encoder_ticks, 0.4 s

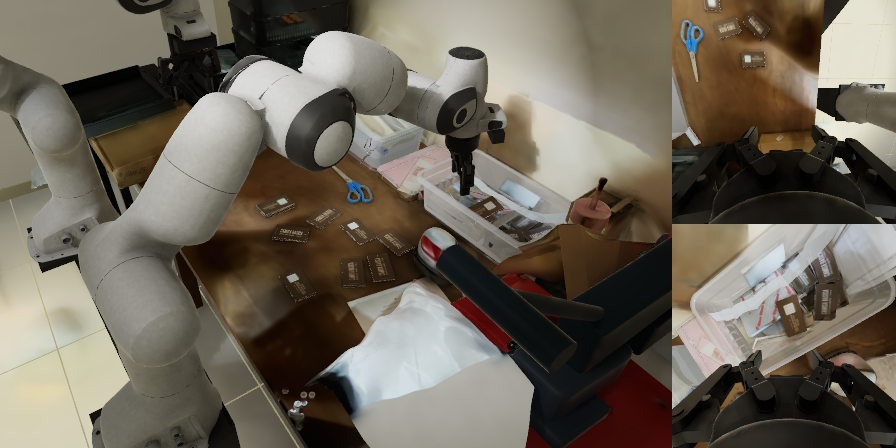R joints 3 41 6 -81 -7 131 -3, 761 -203 158, 16 0 -99, -50 -86 -8, 76. L joints 0 -40 0 -154 0 112 44, 324 303 295, -3 0 -100, -100 -1 3, 85. Camera -43 -869 886, 42 63 -65, 83 -56 0
2085,2515,2121,1129,1968,3535,2016,76,2046,1596,2051,293,2044,3328,2551,85

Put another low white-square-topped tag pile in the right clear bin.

2134,2421,2096,964,1993,3590,2228,76,2046,1596,2051,293,2044,3328,2551,85
